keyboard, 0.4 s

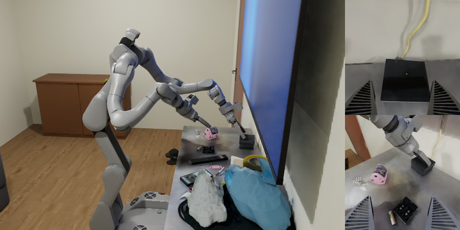R 179 690 1738, 58 67 47, 63 0 -78, 119. L 467 808 1845, 57 79 -23, -22 -12 -97, 119. Base. Camera 887, 0 34 94, 100 0 0

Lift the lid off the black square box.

L> d24 r4 s15 i6 l1
